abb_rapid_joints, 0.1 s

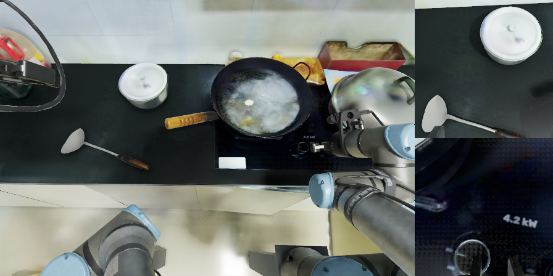R joints -86 -82 -148 -17 97 -8, 396 -377 72, 41 13 -90, 23 -97 -4, 26. L joints -47 -55 -110 -85 72 41, 377 351 403, 48 -2 -88, -4 -100 0, 88. Camera 81 -9 741, 45 1 -89, 1 -100 -1
T_ROB_R: MoveAbsJ [-86.2,-81.6,-148.2,-16.6,96.8,-8.3], vmax, fine, tool0;
T_ROB_R: g_MoveTo 26.1;
T_ROB_L: MoveAbsJ [-46.7,-54.6,-110.0,-85.4,71.6,41.5], vmax, fine, tool0;
T_ROB_L: g_MoveTo 87.6;

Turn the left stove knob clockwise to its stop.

T_ROB_R: MoveAbsJ [-88.0,-84.3,-147.2,-15.1,100.3,-14.0], vmax, fine, tool0;
T_ROB_R: g_MoveTo 26.7;
